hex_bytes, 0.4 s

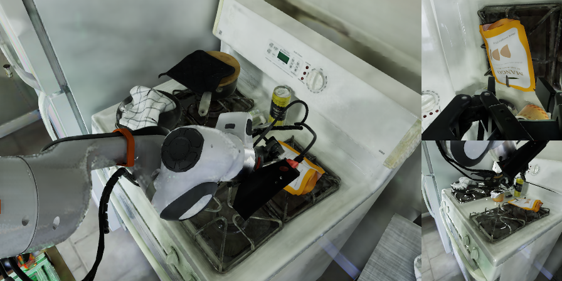R 133 640 463, 52 73 45, -68 67 -30, 48. Camera 863, 0 77 64, 100 0 0

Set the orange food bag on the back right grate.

done
